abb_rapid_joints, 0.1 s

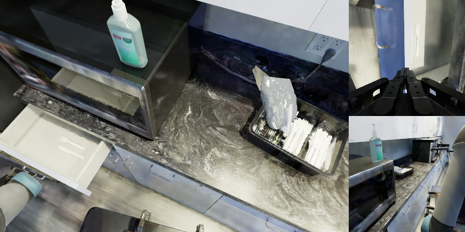R joints -113 -56 116 -158 -128 -14, 236 513 186, 61 -12 -78, 77 -16 62, 1. Camera 158 -32 984, 48 11 -87, 23 -97 0
MoveAbsJ [-113.1,-56.1,115.8,-158.5,-127.7,-14.3], vmax, fine, tool0;
g_MoveTo 1.1;

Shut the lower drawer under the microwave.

MoveAbsJ [-112.0,-51.8,115.5,-162.4,-130.8,-13.4], vmax, fine, tool0;
g_MoveTo 0.2;
